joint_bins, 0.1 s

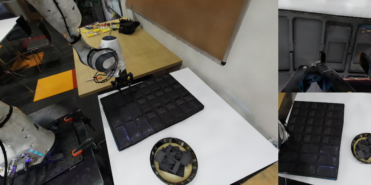R joints 13 29 0 -133 -6 164 107, 506 117 94, 4 -1 -100, 100 -1 4, 63. Camera 304 -496 696, 31 63 -71, 85 -52 -10

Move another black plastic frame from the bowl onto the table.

127 128 128 128 128 128 127 184
